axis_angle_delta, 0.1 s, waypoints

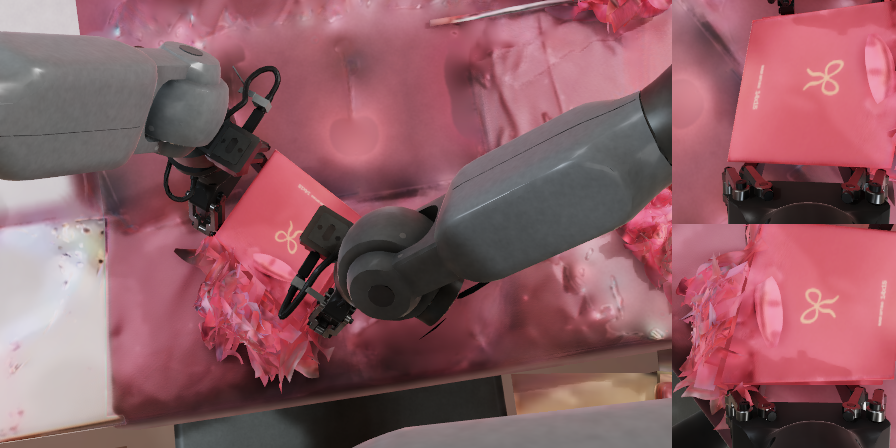R 296 -6 12, 10 16 -98, 80 -60 -2, 80. L 412 93 15, -11 -16 -98, -80 60 -1, 81. Camera 116 16 1076, 24 -3 -97, -11 -99 0

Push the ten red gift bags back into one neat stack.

right position: 0.8 -0.1 0.1; rotation: 0.07 -0.88 -0.48 0.9; gripper: 8.1
left position: -0.8 0.0 -0.3; rotation: 0.06 0.97 -0.23 0.8; gripper: 8.1
